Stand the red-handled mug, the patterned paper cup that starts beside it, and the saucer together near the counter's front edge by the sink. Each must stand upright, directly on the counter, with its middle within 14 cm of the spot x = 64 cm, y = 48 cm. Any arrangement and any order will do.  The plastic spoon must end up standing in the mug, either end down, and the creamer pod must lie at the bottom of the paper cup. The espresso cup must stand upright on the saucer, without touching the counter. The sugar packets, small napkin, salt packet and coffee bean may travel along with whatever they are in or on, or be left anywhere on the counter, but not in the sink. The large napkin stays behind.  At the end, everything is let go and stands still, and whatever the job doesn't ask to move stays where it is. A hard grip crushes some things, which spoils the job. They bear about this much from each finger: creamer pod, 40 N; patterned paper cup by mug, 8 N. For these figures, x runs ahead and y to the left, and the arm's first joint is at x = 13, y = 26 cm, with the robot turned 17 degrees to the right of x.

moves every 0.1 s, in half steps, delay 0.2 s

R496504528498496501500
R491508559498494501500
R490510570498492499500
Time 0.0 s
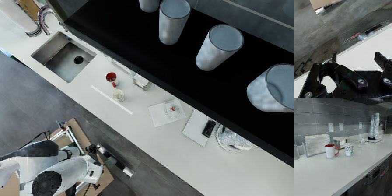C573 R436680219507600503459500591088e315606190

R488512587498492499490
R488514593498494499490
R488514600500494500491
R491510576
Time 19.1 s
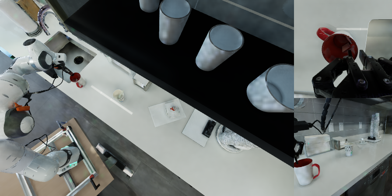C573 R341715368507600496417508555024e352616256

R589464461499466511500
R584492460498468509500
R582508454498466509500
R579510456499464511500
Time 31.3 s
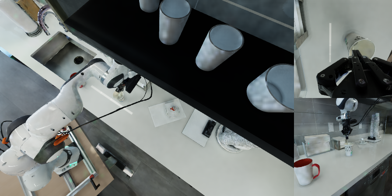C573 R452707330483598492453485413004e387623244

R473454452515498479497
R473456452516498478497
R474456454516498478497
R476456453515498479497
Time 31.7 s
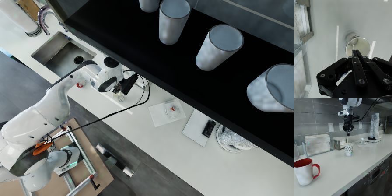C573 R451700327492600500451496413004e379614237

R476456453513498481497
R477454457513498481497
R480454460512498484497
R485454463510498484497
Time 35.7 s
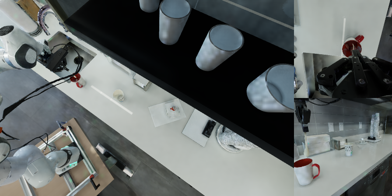C573 R358681358508600506452509413004e349604235

R485504506496500495497
R485502506496500495497
R491502505496500493497
R494502502496500493497
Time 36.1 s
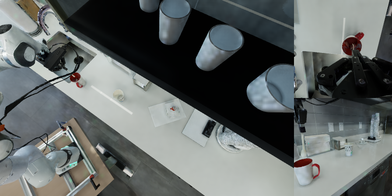C573 R355681360508600506451509413003e350605236

R498504501498500494497
R501504498498502494497
R501504498498502494497
R501502498498502494497
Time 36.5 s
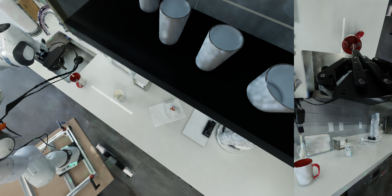C573 R354681360508600505452508413003e350606237

hold
hold
hold
R504500499
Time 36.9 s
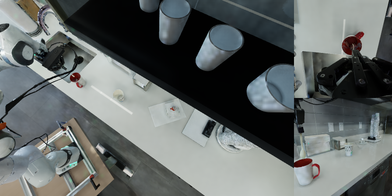C573 R353681360510599505451509413003e350606238

R504500499
hold
hold
hold
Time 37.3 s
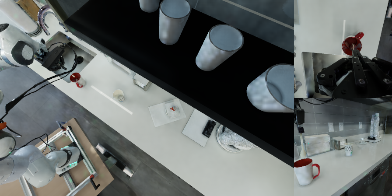C573 R354682360511599504451509413003e350606238

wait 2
R500518500
R500534500
R500562500
R500586500
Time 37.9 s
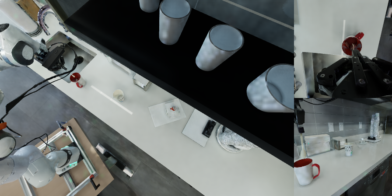C573 R354682360511599504451509413003e351606238

R501578502
R501582502
R502578501
R502560501
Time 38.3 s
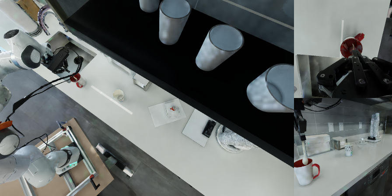C573 R354692360510599502451507413003e352607240

R502558501
R504552501
R504550501
R504544501
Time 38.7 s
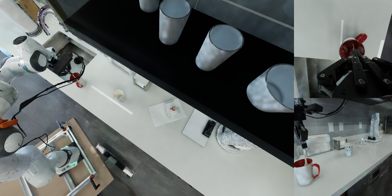C573 R353701360510600502451506413003e354608242

R504538501
R504532501
R504530501
R502528501
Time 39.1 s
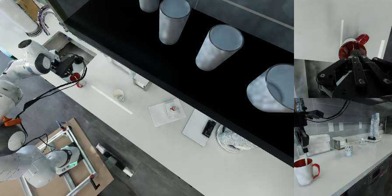C573 R353706360510600502451506413003e355609243

R502528501
R502528501
R502524501
R502518501
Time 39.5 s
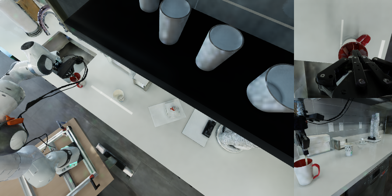C573 R354709360510600502451507413003e356609244

R502512501
R502510501
R502508501
R502506499
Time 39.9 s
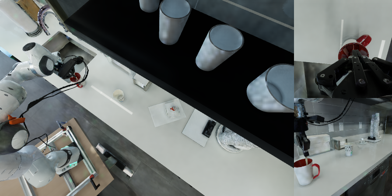C573 R354711360510600502451507413003e356610244

R499502496
R501498496
R501494496
R503494495
